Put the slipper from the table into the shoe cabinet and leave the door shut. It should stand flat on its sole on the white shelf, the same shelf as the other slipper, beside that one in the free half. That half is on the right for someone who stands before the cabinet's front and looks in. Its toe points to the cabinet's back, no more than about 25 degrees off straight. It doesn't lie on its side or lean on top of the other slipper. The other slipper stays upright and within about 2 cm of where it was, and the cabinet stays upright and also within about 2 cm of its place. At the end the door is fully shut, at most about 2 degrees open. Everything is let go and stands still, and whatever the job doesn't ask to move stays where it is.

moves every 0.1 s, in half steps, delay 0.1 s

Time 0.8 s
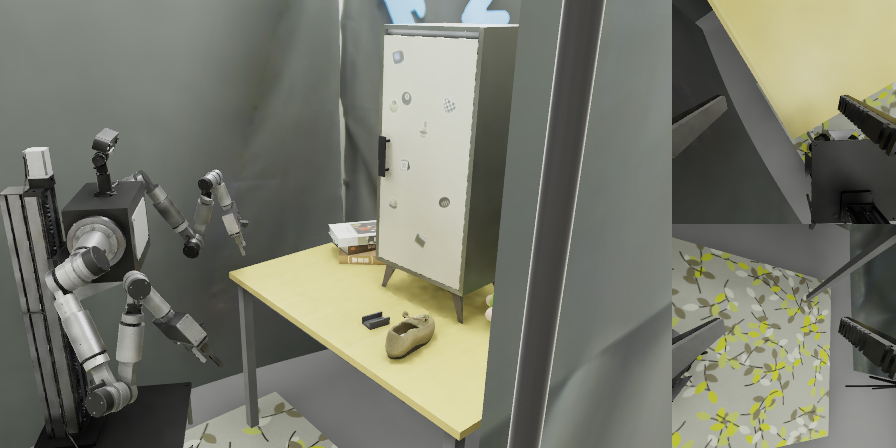C520 R415727596554583510562468429092e365724559 L410726794528596503511500401093e363714795 E500523

R500466498e470460498 L500464502e488460498
R502466498e456460498 L502466500e482460498
R500466498e456458498 L500464500e482458496
R500466498e466458497 L500464502e486460496
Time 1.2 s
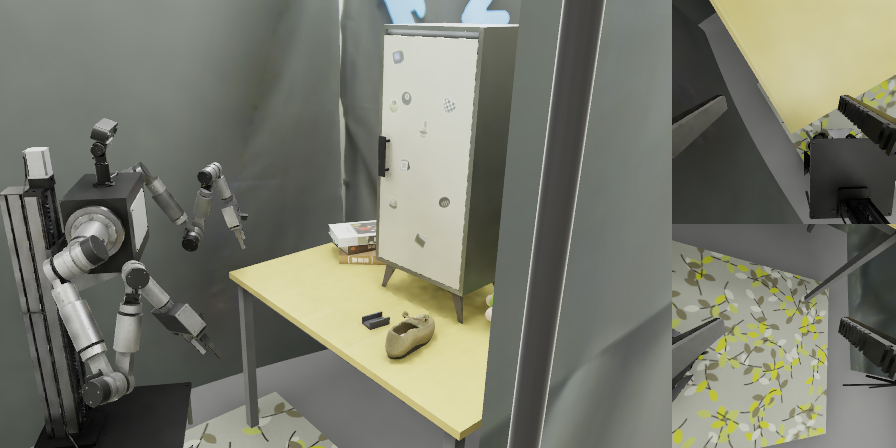C520 R415720596554583510562468428092e364717559 L410719794528596503511500401093e363707795 E500523

R502466498e452460500 L502466502e480460495
R501464496e452458500 L500464500e480458495
R500466498e462458499 L500464500e484460498
R504468501e448460499 L500468502e478460495
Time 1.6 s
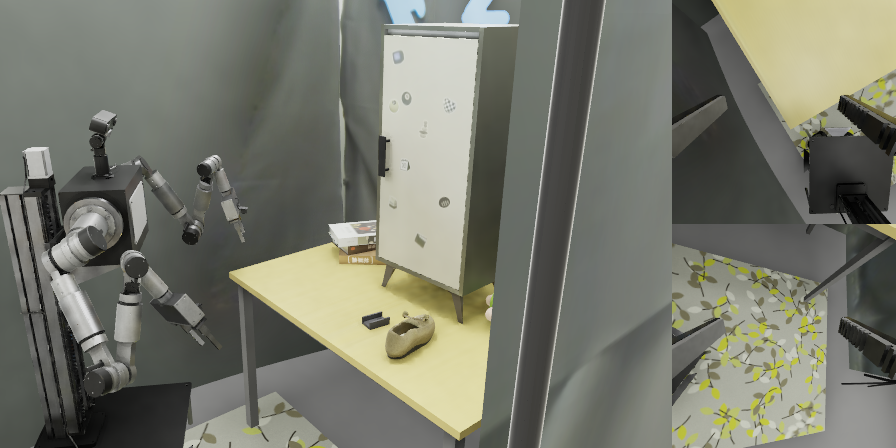C520 R415712596554583510562468428092e366709559 L410711794528596503511500401093e364700796 E500523

R500464498e450456499 L500464502e478458495
R501464496e460456499 L500464500e484458498
R504468499e444460498 L500466500e478458495
R500466498e444456498 L500464502e478456495
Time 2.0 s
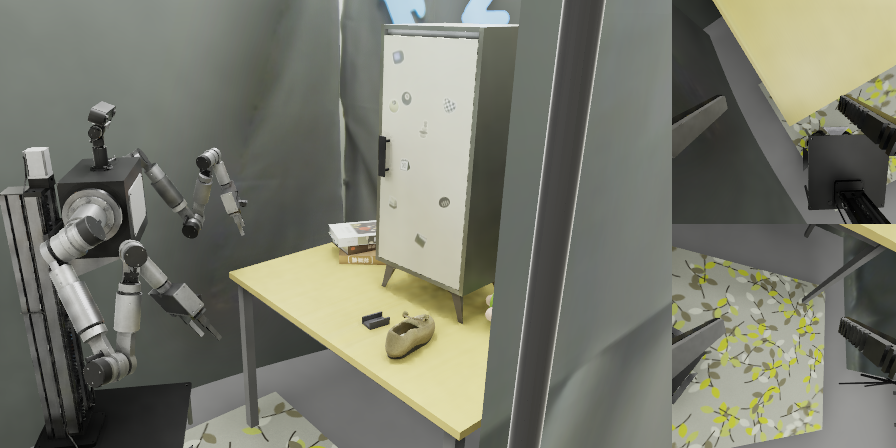C520 R415705596555583510562468428092e367702559 L410704794528596503511500401093e364693796 E500523

R500464498e456456498 L500464502e482458496
R500464498e468458498 L500464500e486460496
R502468498e450460499 L502466500e480460495
R500466498e450458499 L500464502e480458497
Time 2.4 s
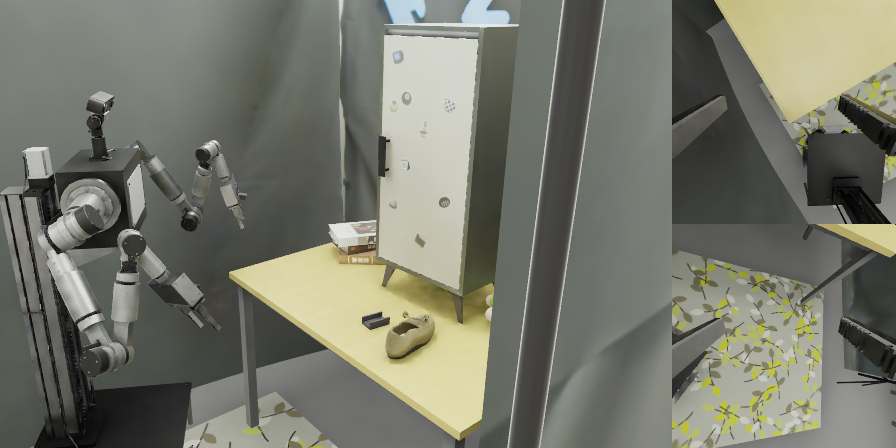C520 R415698596555583510562468429092e366695559 L410697795528596503511500401093e363686796 E500523

R500466498e464458499 L500464502e484460498
R504466499e450458499 L502466500e480460495
R500464498e450456497 L500464500e478458495
R500464498e460458499 L500464500e484458496
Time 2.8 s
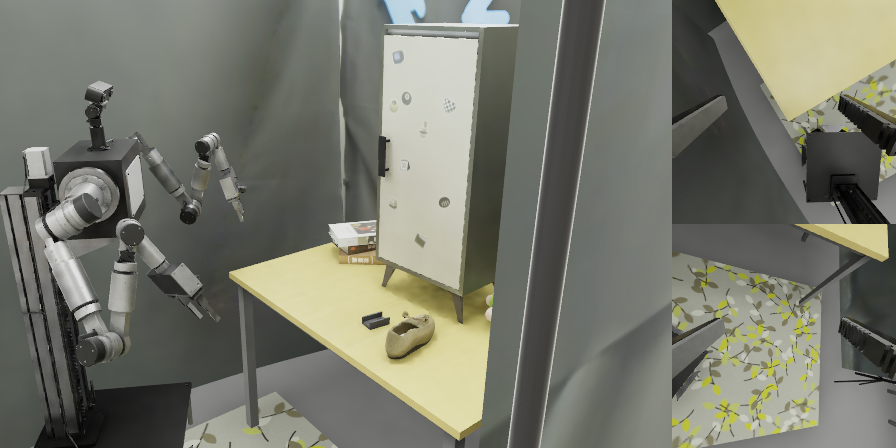C520 R415691596554583510562468428092e365688559 L410690794528596503511500401093e363679796 E500523

R503466496e444460499 L500466500e476460495
R500478498e442468498 L500476500e476468495
R500492498e454484498 L500490502e482484496
Re456492498 Le482492496
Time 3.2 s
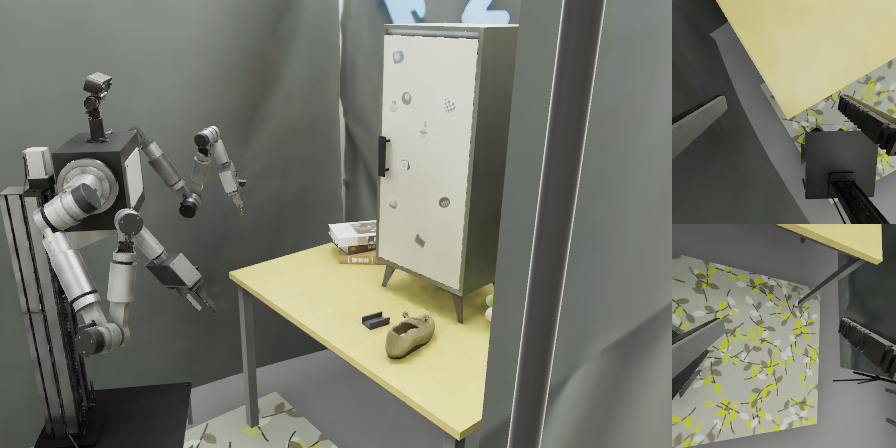C520 R415687596554583510562468428092e365683559 L410685794528596503511500401093e363674796 E500523

Re456492500 Le482494496
Re456492500 Le482494496
Re456492498 Le480494495
Re456492498 Le482494496
Re456492500 Le482494496
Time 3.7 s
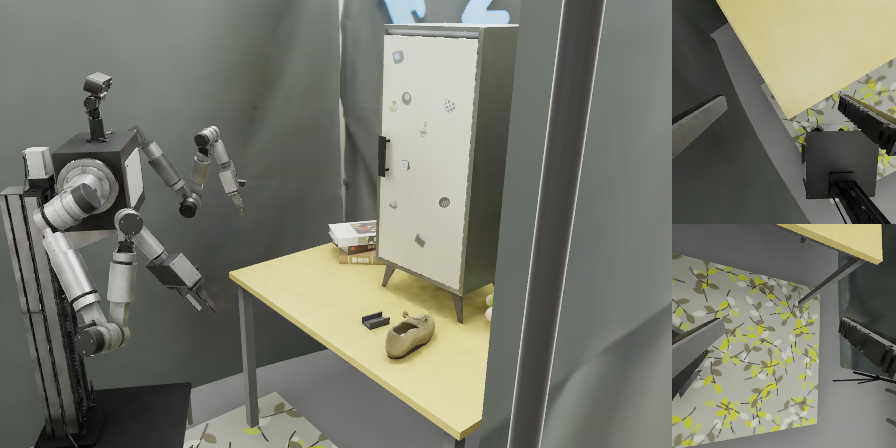C520 R415687596554583510562468428092e365683559 L410685795528596503511500401093e364674795 E500523

Re456492500 Le482494496
Re456492500 Le482494496
B504497498
B509494496
B513492495
B515490493
B516490493
B515490493
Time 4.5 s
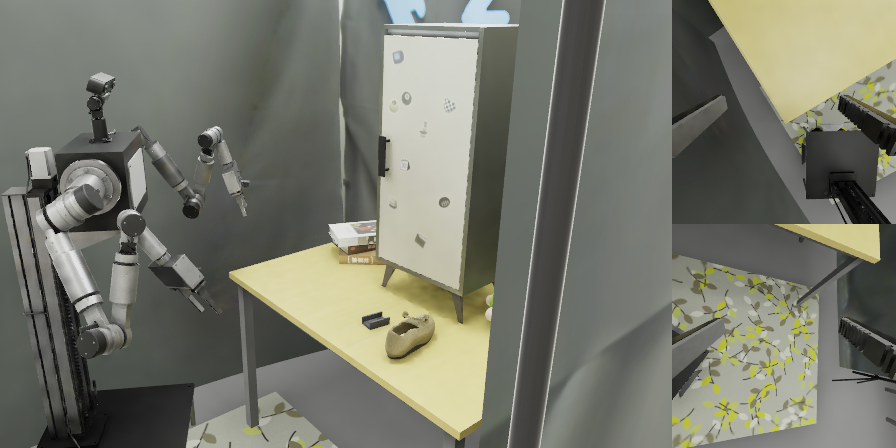C520 R418687593555583509561468428092e368683556 L415685792528596503510500400093e368674793 E500523

B515490493
B515490493
B516490493
B516490493
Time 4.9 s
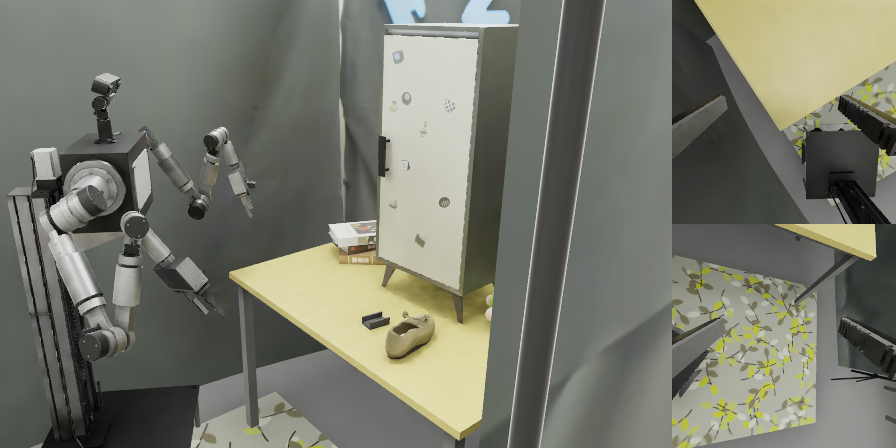C520 R421687589555583508560468427092e370683553 L421685788528596503508500400093e374674790 E500523

B516490493
B516490493
B515490493
B515490493
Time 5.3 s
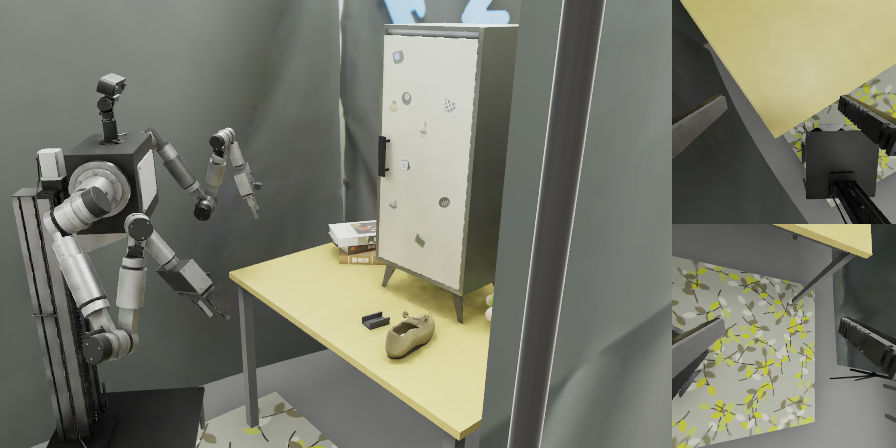C520 R425687586555583508559468426092e373683550 L427685784528596502507500400093e381674787 E500523

B515490493
B516490492
B516490492
B516490493
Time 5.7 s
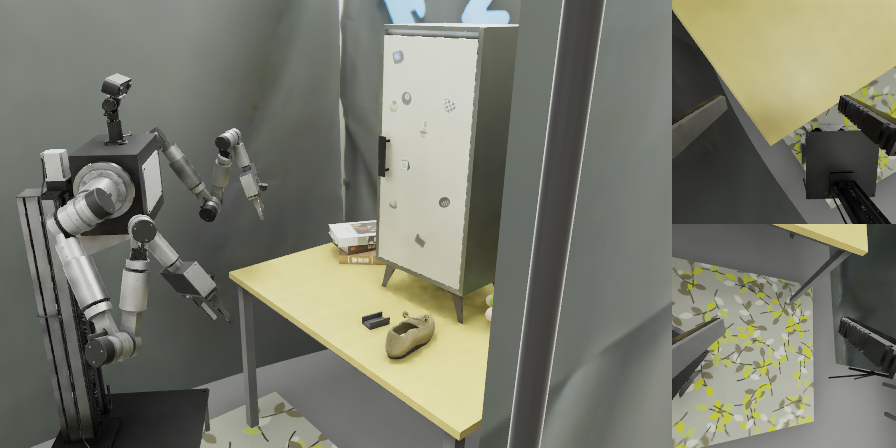C520 R428687582555583507558468425092e376683547 L434685780528596502506500400093e387674784 E500523

B516490493
B515490493
B515490493
B515490493
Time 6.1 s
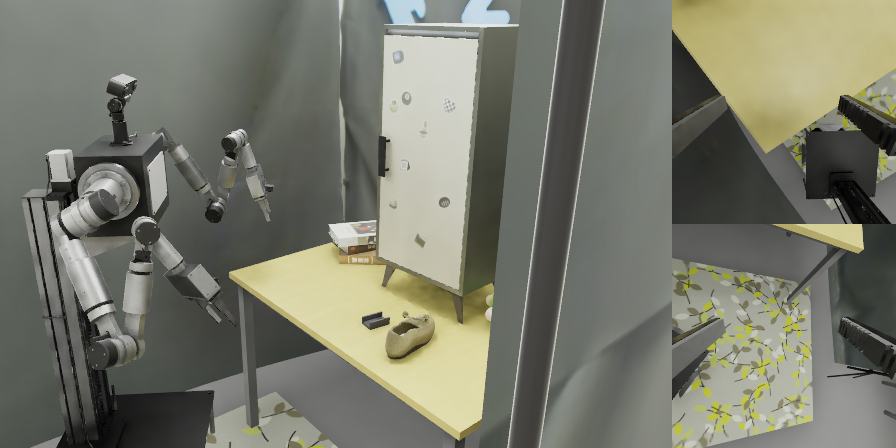C520 R431687578555583506557468425092e379683545 L439685777528596502504500400093e392674781 E500523

B516490493
B516490493
B516490492
B516490493
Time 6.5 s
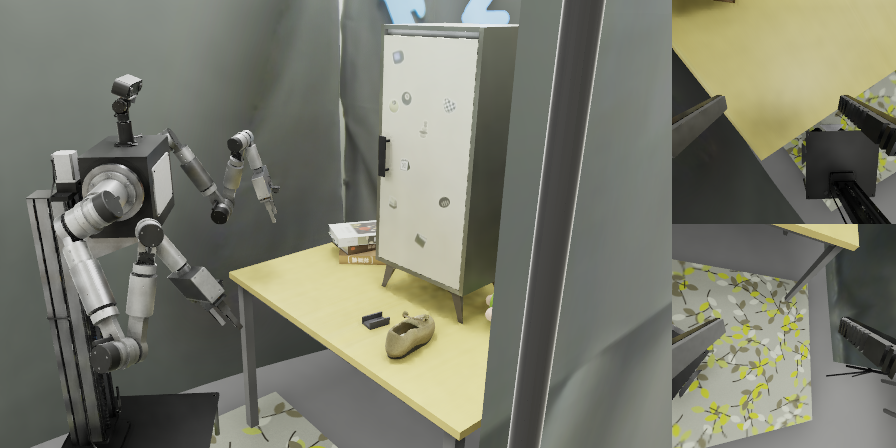C520 R434687575555583505556468424092e381683541 L445685773529596501503500400093e398674778 E500523

B515490493
B515490493
B515490493
B515490493
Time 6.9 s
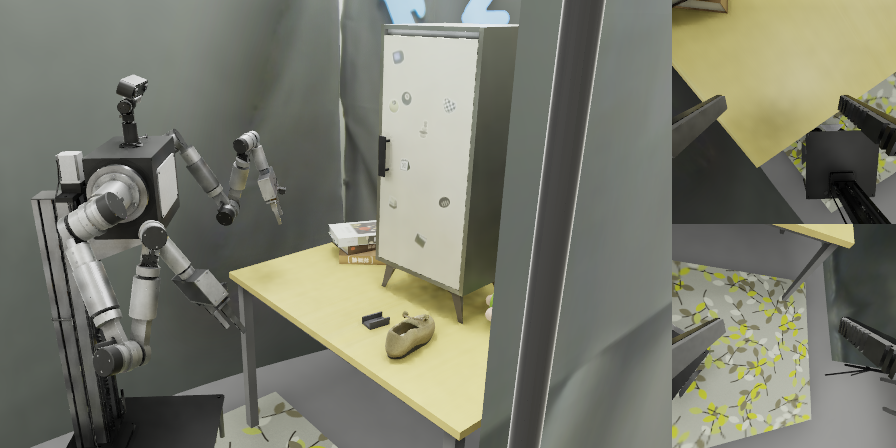C520 R437687570555583505555468423092e384683538 L451685768529596501501500400093e405674774 E500523

B516490493
B516490493
B516490492
B516490492
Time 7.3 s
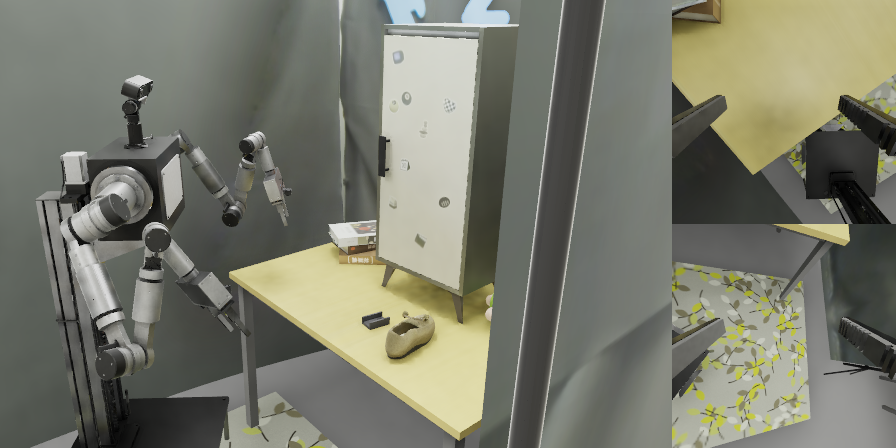C520 R440687566555583504554468422092e387683535 L457685764529596500500500400093e411674770 E500523

B515490493
B515490493
B515490493
B516490493
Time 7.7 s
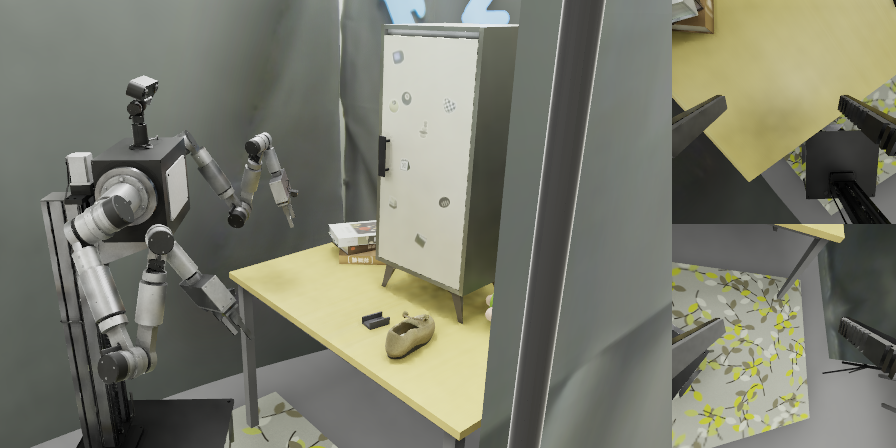C520 R443687562555583503553468421092e389683531 L463685760529596500499500400093e417674766 E500523

B516490493
B516490493
B516490493
B515490493
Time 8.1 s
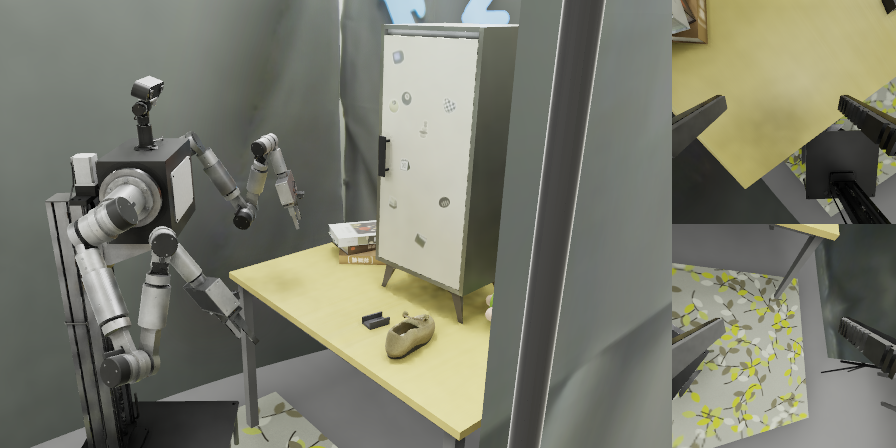C520 R446687559555583502552468421092e392683528 L468685756529596500497500400093e422674763 E500523

B515490493
B515490492
B516490492
B516490493
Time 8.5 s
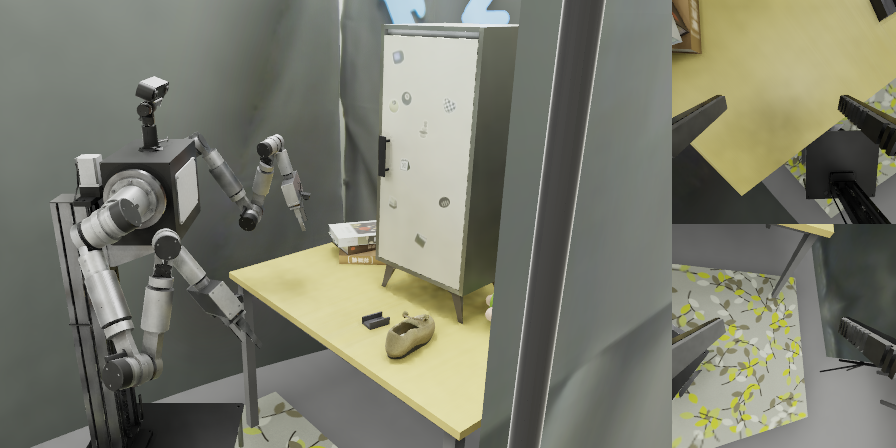C520 R449687554555583501551468420092e394683525 L474685751529596499496500400093e428674759 E500523

B516490493
B516490493
B515490493
B515490493
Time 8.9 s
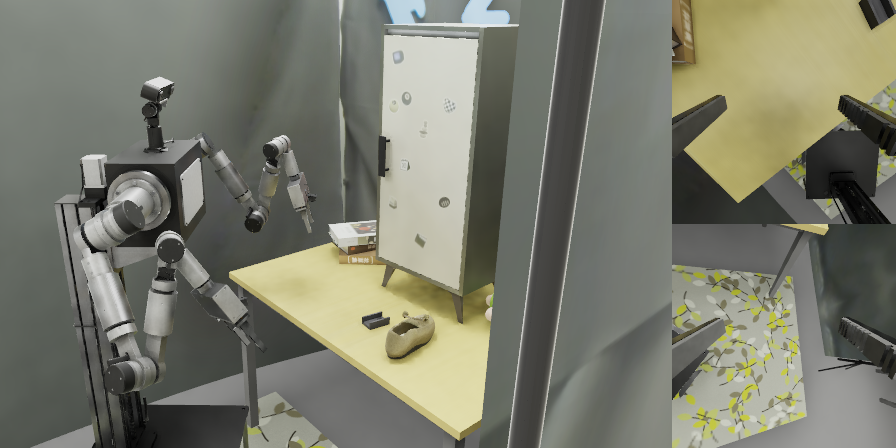C520 R452687550555583501550468419092e397683522 L479685747529596499495500400093e433674755 E500523

B515490493
B516490493
B516490493
B516490493
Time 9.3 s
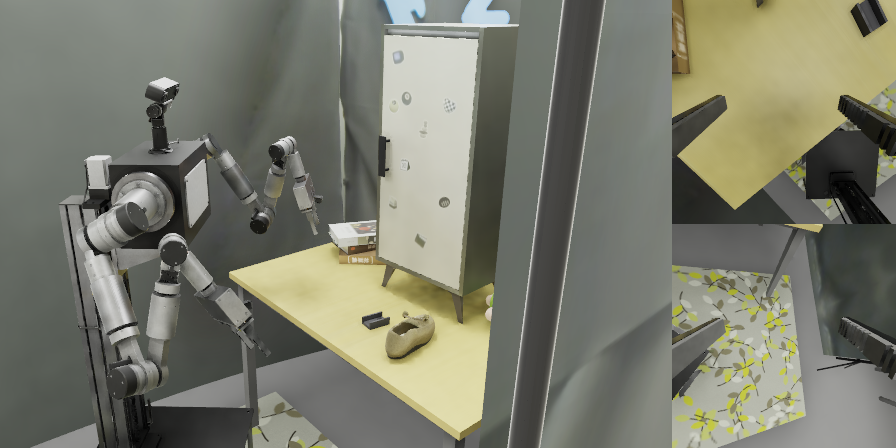C520 R455687545555583500548468419092e399683518 L485685742528596498493500400093e439674751 E500523

B516490492
B515490492
B515490493
B515490493
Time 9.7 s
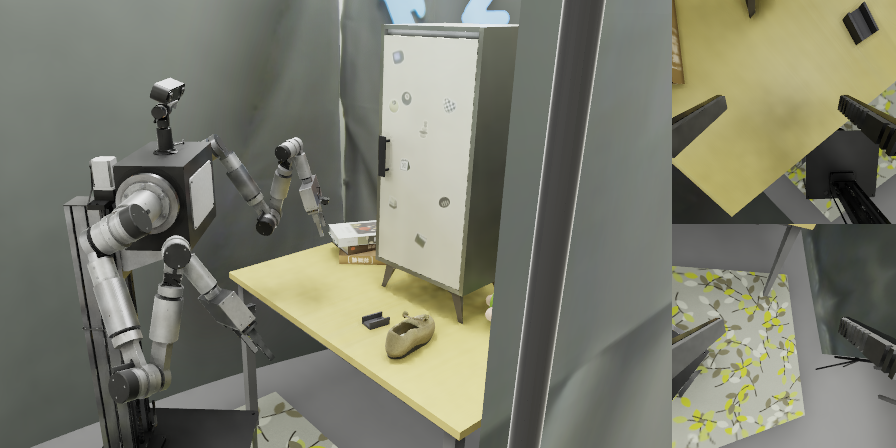C520 R457687542555583499547468418092e401683515 L490685737528596498492500400093e444674747 E500523

B516490493
B516490493
B516490493
B516490493
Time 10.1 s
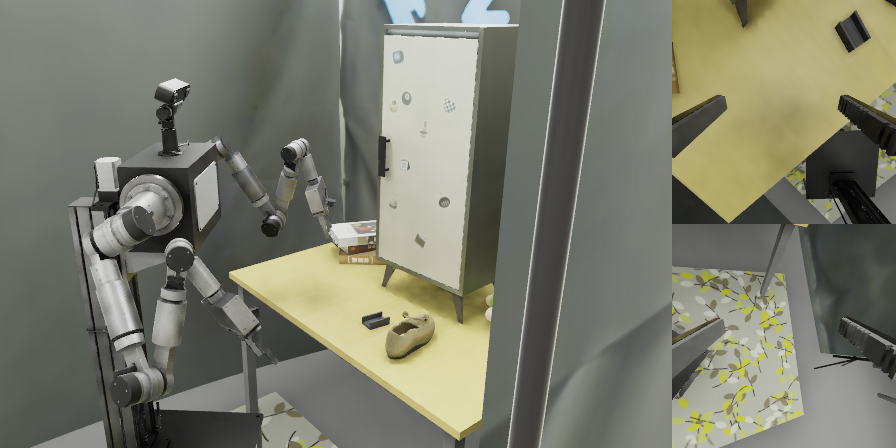C520 R460687537555583499546468417092e403683511 L496685733528596498490500400093e450674743 E500523

B516490493
B516490493
B515490492
B515490492
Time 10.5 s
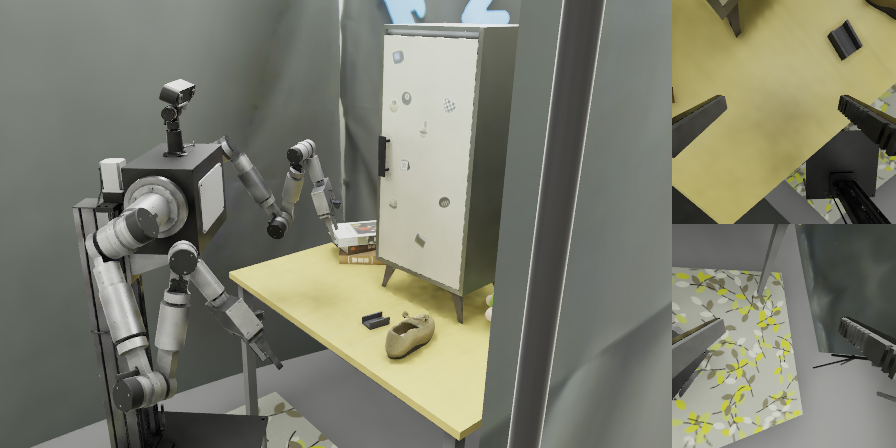C520 R463687533555583498545468417092e406683508 L501685728528596497489500401093e455674739 E500523

B515490493
B516490493
B516490493
B516490493
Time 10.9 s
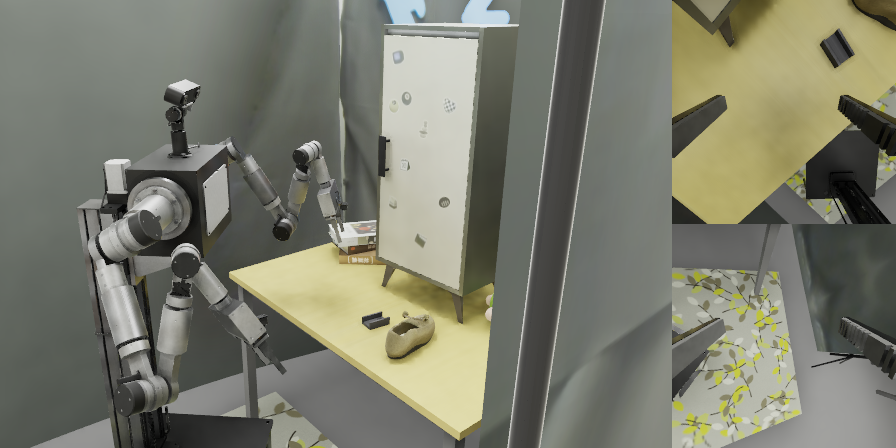C520 R465687528555583497544468416092e408683504 L507685722528596497487500401093e461674734 E500523

B516490493
B515490493
B515490492
B515490493
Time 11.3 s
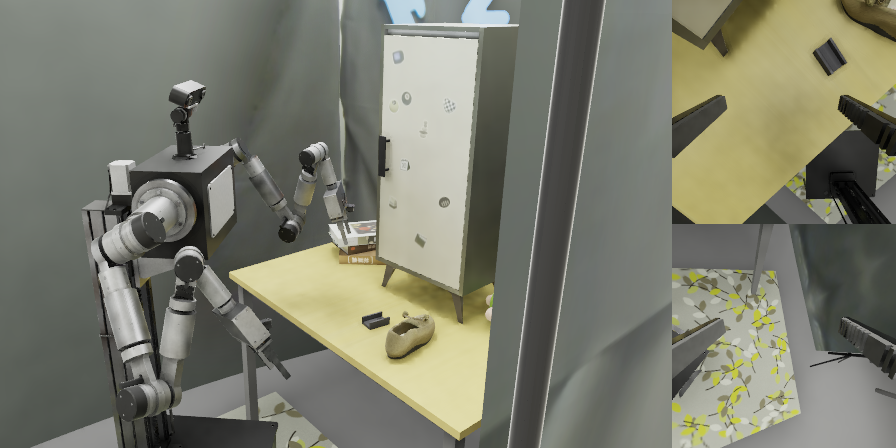C520 R468687524555583496543468415092e410683500 L512685717528596496486500401093e467674730 E500523

B516490493
B516490493
B516490493
B516490493
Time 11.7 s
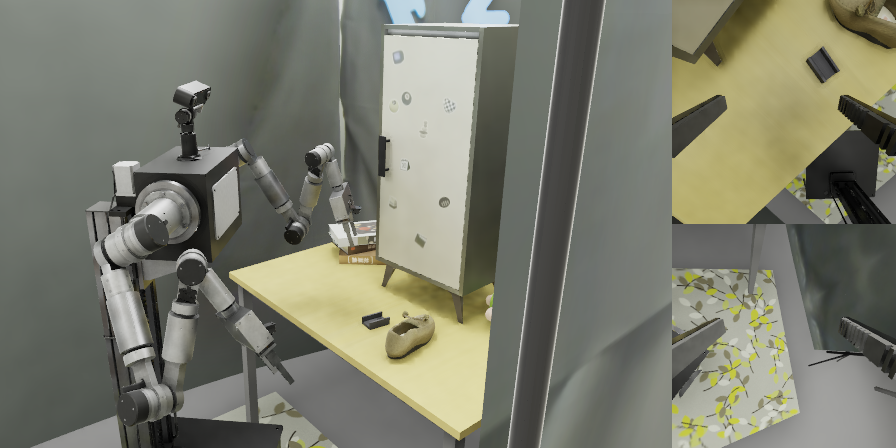C520 R470687520555583495542468415092e412683497 L516685713528596496485500401093e471674726 E500523

B516490492
B516491492
B515491493
B515490493
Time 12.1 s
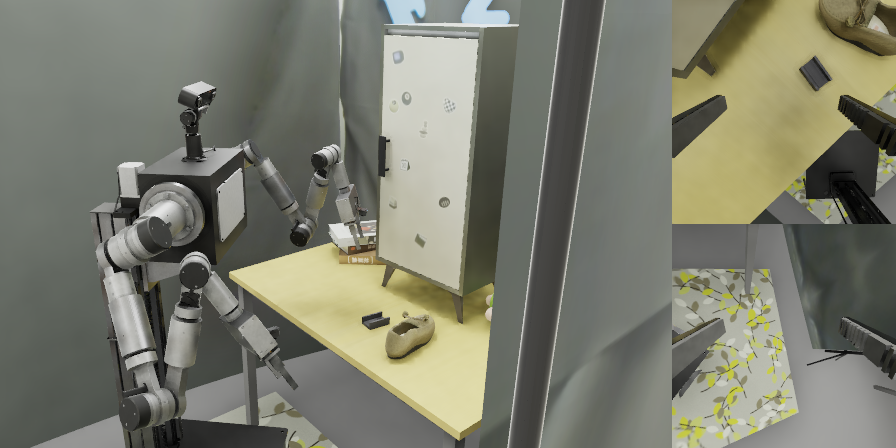C520 R472687515555583495540468414092e414683493 L522685708528596496483500401093e477674721 E500523

B515490493
B516490493
B516490493
B516490493
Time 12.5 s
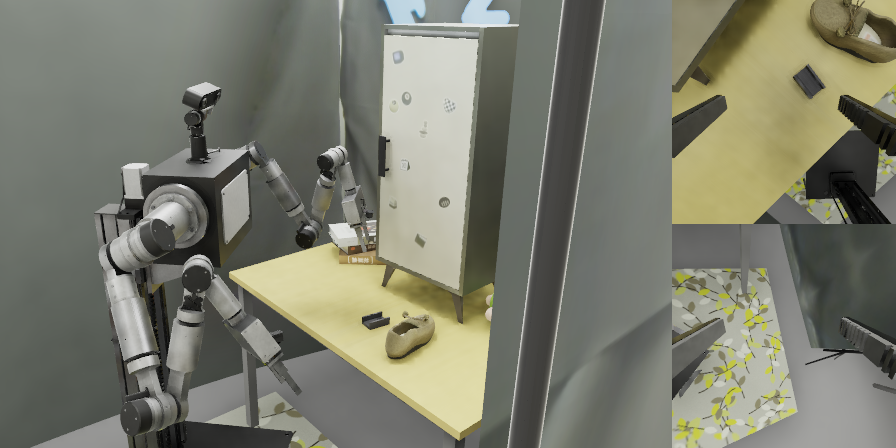C520 R474687511555583494539468414092e416683489 L526685703528596495482500402093e482674717 E500523

B516490493
B516490493
B515490492
B515490493
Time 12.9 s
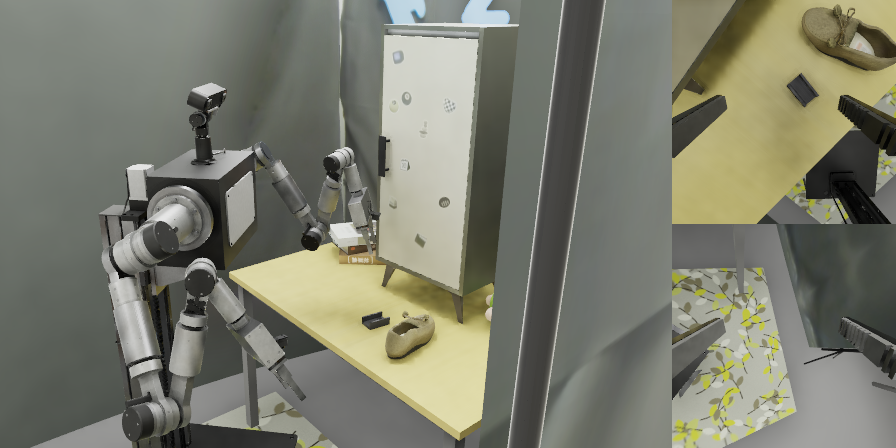C520 R477687506555583493538468413092e418683486 L531685697528596495481500402093e487674712 E500523

B515490493
B516490493
B516491493
B516491493
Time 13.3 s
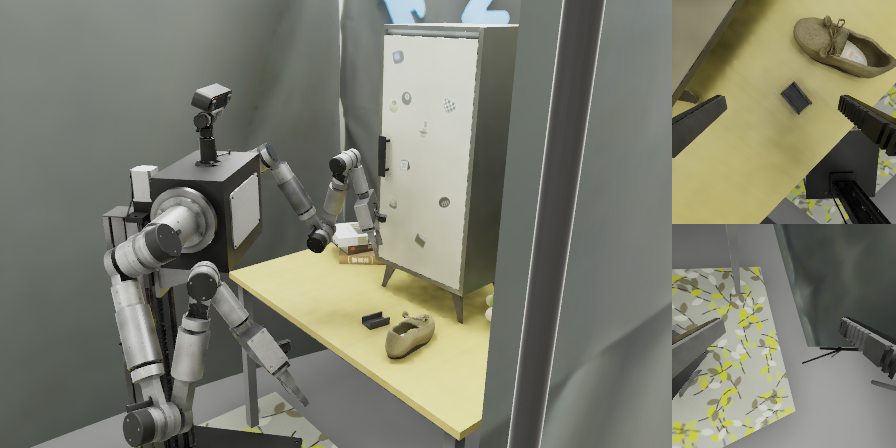C520 R479687502555583492537468413092e420683482 L536685692528596495479500402093e492674708 E500523

B516491492
B515490493
B515490493
B516490493
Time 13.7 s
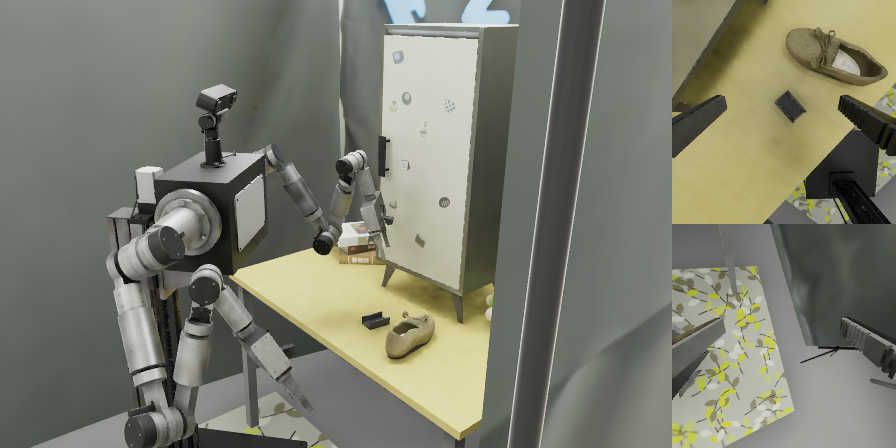C520 R481687497555583491535468412092e422683478 L541685686528596494478500403093e498674702 E500523

B516490493
B516490492
B516490492
B516490493
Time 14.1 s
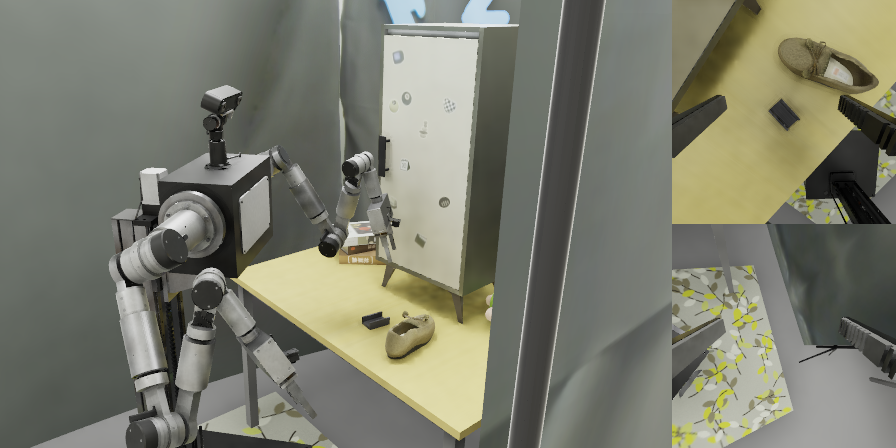C520 R483687493555583491534468412092e424683474 L546685681528596494477500403093e502674698 E500523

B515490493
B515490493
B515490493
B516490493
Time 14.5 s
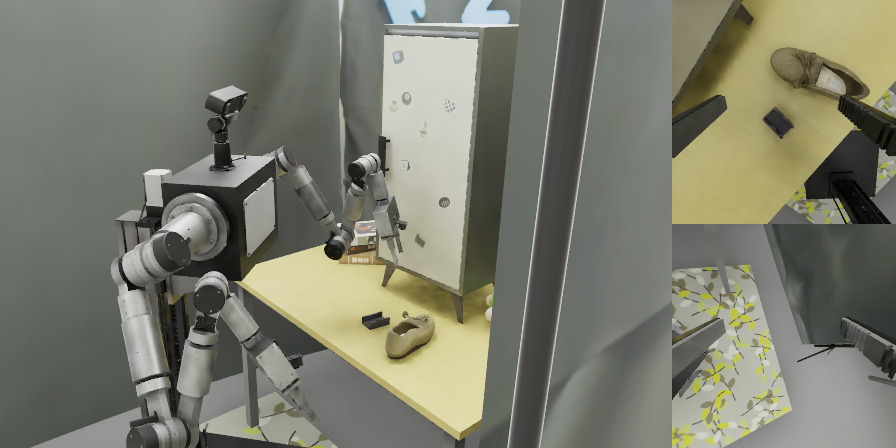C520 R485687487554583490533468411092e425683470 L551685675528596493475500403093e507674692 E500523

B516490493
B516490493
B516491493
B516491492
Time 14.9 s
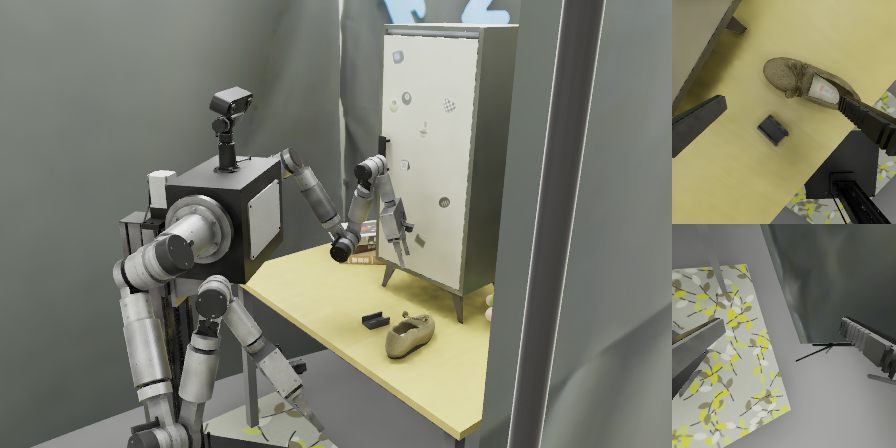C520 R487687483554583489532468411092e427683466 L555685669528596493474500404093e512674687 E500523

B516491492
B511493495
B507495497
hold
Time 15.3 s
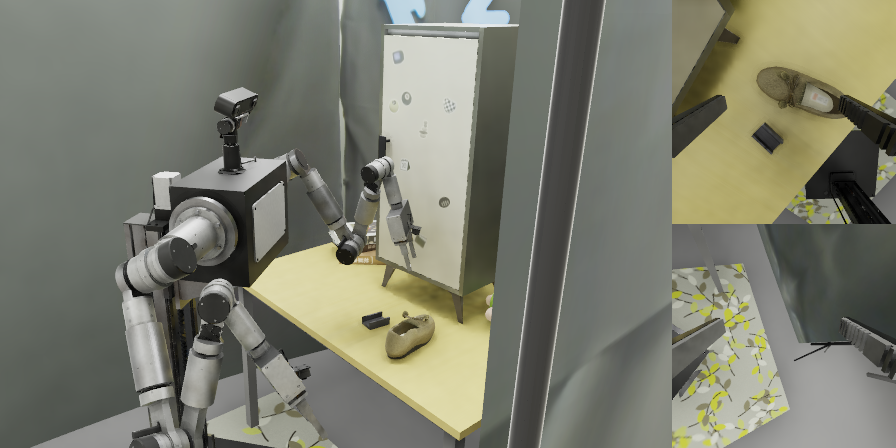C520 R489687479554583489531468410092e428683463 L559685665528596493473500404093e516674684 E500523

hold
hold
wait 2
L497506495501494496500
L495514489502488493500
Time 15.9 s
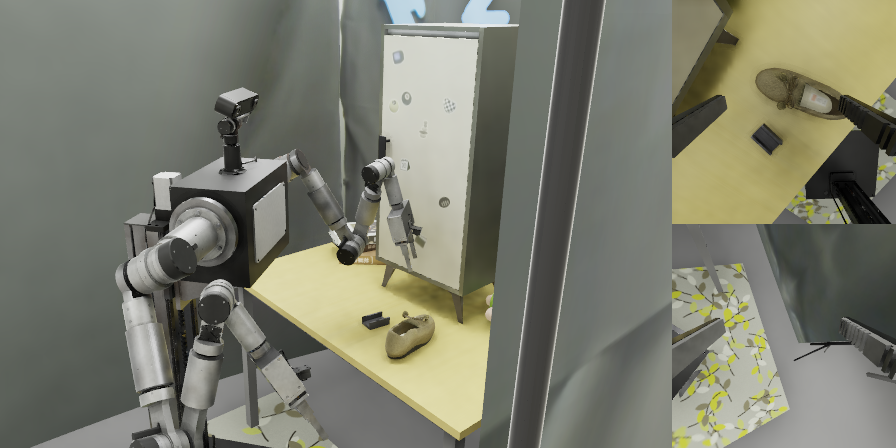C520 R489687479554583489531468410092e428683463 L559685664528596493473501404093e515675683 E500523

L490528478505476488500
L486536471506466482500
L483546465507462478500
L482550463509458477500
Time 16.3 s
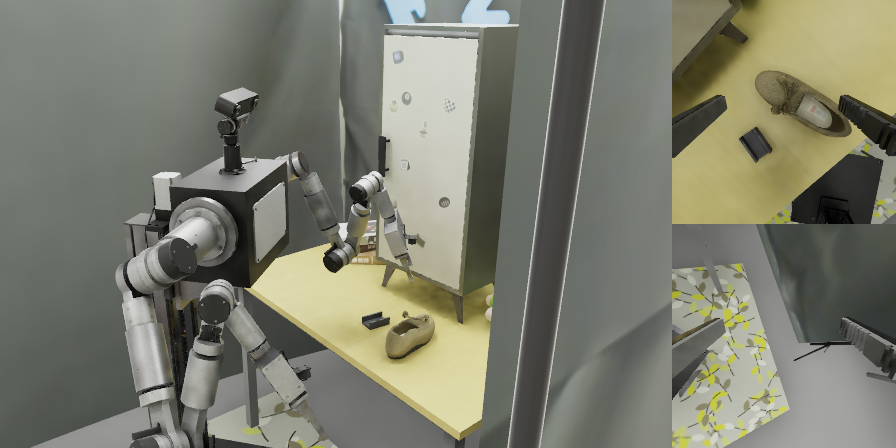C520 R489687479554583489530468410092e428683463 L557692659539592504495507400093e508681680 E500523

L480550462509458477500
L479550460508456475500
L479550460508456475500
L479550460508458475500
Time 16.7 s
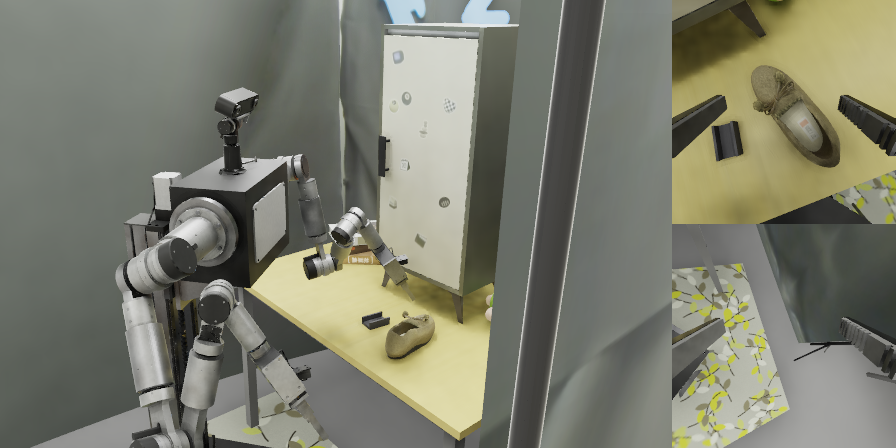C520 R489687478554583489530468410092e428683463 L553704650552581528535510407093e493689672 E500523

L479550460509458477500
L479548460509456477500e432504422
L481546459509458477500e435496418
L480544462509462477500
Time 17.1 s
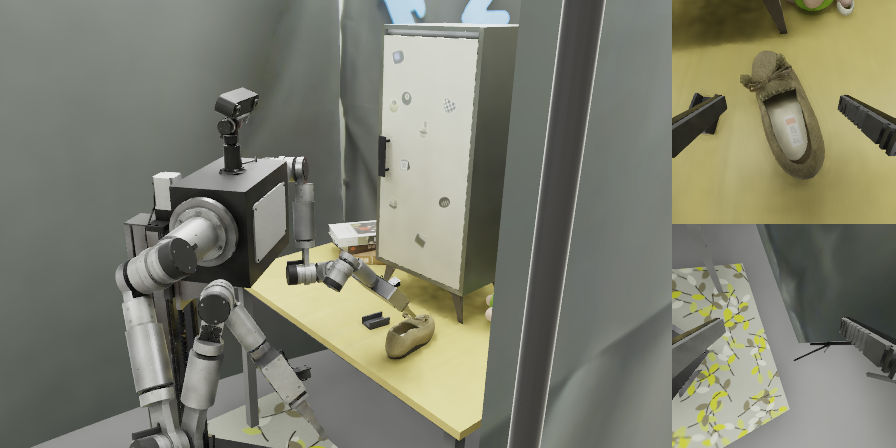C520 R489687478554583489530468410092e428683463 L549715641552568551565506424093e482690659 E500523

L484534469506470482500
L488526476505474486500
L491518482504482491500
L495510487501490496500
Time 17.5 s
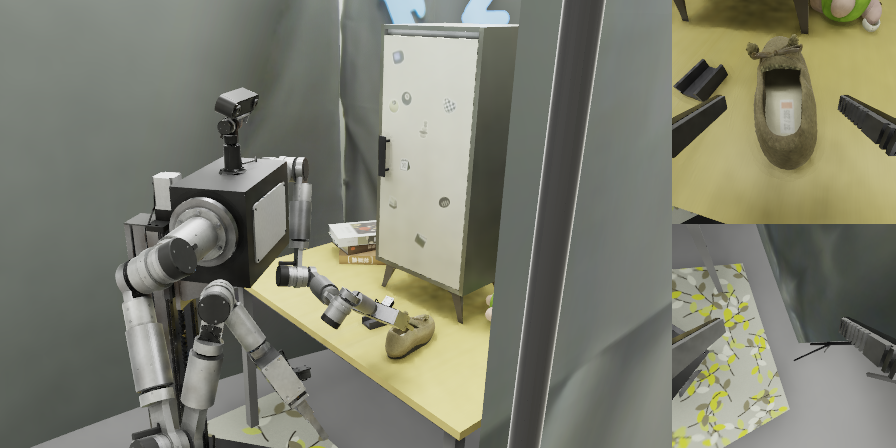C520 R489687478554583489530468410092e428683463 L545722636548560563579501439093e477687648 E500523

L498504494
hold
hold
hold
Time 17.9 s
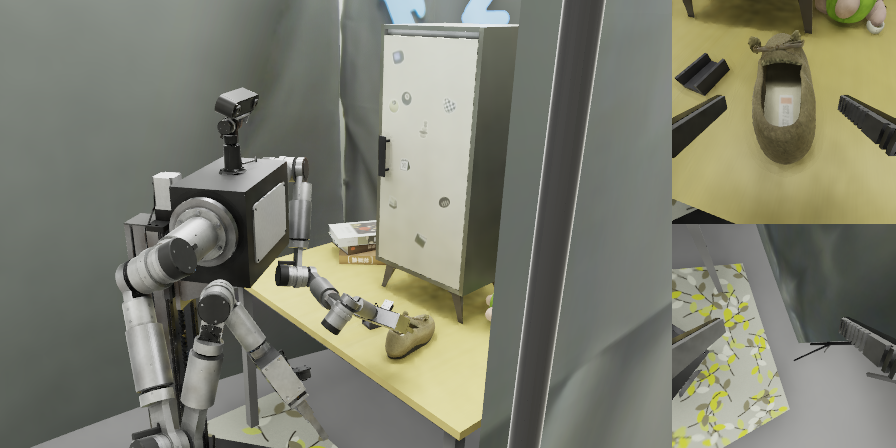C520 R489687478554583489530468410092e428683463 L545722635547560564580500440093e477686645 E500523

L501518502505498497500
L503536503509498494500
L505548505511498493500
L506556509514496490500
L508544514509498494500
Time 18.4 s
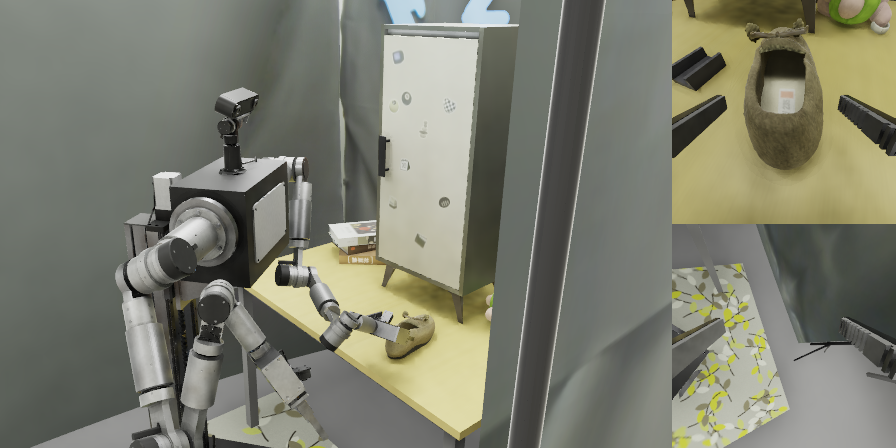C520 R489687478554583489530468410092e428683463 L546731636549553569582500442093e478685644 E500523

L513528517503500497500
L516518523
L519512526
L517510525
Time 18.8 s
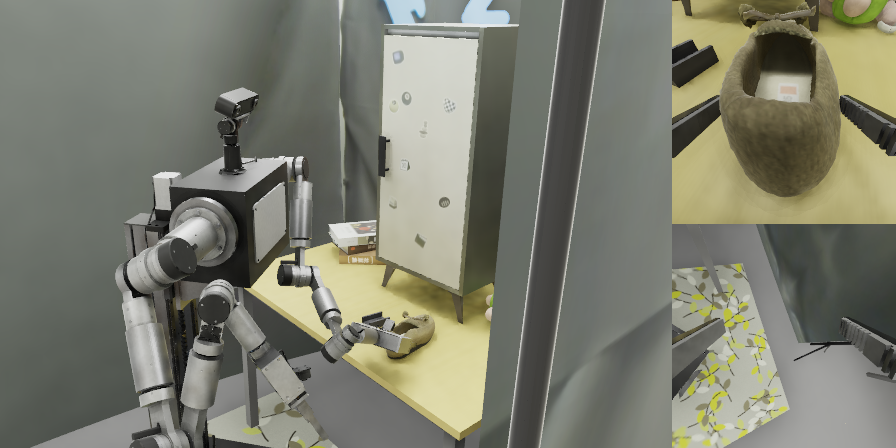C520 R489687478554583489530468410092e428683463 L549737640550549571582499443093e479685645 E500523

L514508523
L509504512501500502460
L502500501501500502460
L500500500500500500468
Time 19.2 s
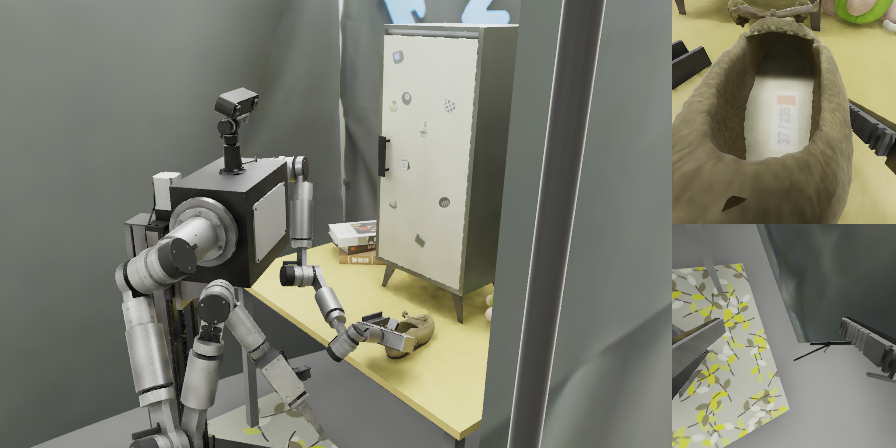C520 R489687478554583489530468410092e428683463 L552738644550550571582499443083e480686648 E500523

L500500500500500500468
L500498500500500500468
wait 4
L498482499500504500490
L495464497500508500490
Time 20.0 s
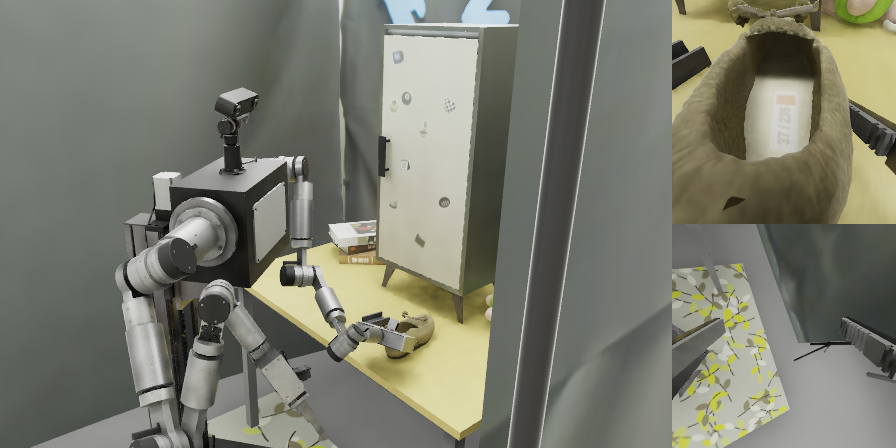C520 R489687478554583489530468410092e428683463 L552738644550550571582500442083e480687648 E500523

L488450501500514500490
L480438503500518500490
L475450507500530500490
L475464507499542498490
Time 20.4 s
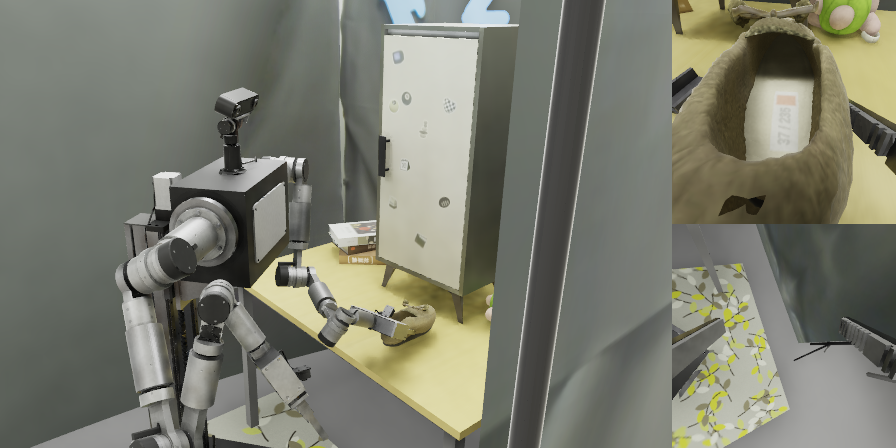C520 R489687478554583488530468410092e428683463 L549727643559550563573500432083e475691657 E500523

L468468512502546499490e435528600
L464464513500548500490e428520605
L460466514500548500490
L460466514500548500490
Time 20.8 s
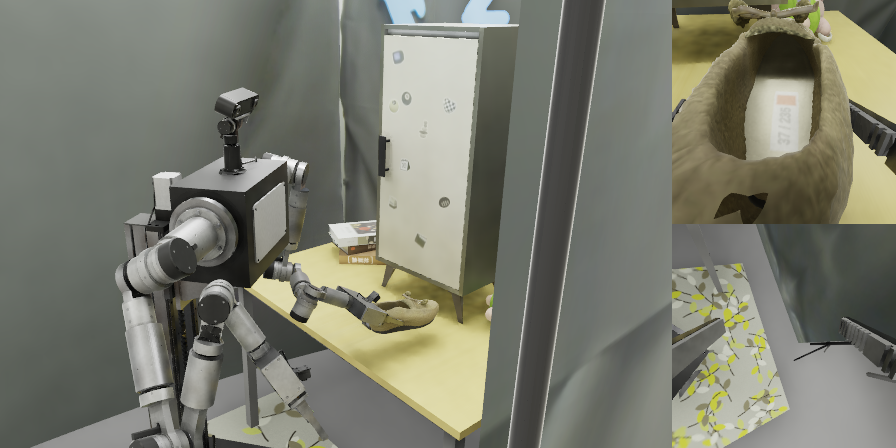C520 R489687478554583488530468410092e428683463 L542719645577550539545500411082e463696679 E500523

L462466512500548500490e424486615
L460466514500546500490e406472613
L464472512500538500490
L471478509500532500490
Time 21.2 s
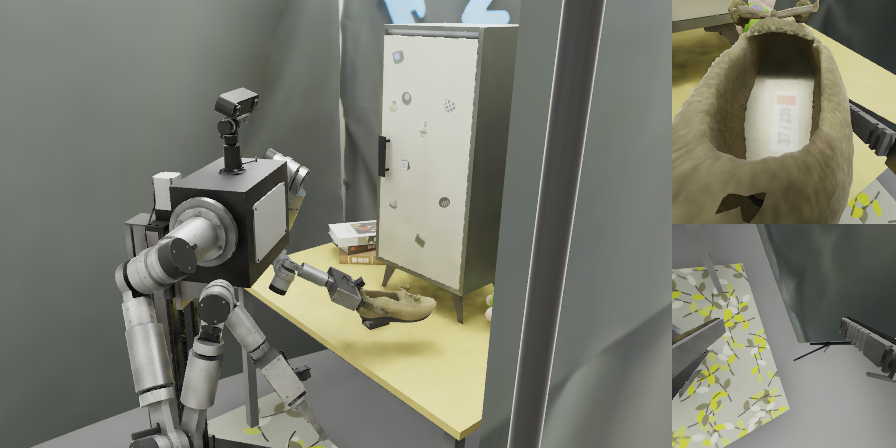C520 R489687478554583488530468410092e428683463 L534711648587550507508500400082e449692705 E500523

L483484506500522500490e461470556
L486490504501514502490e461478531
L492496500501506502490
hold
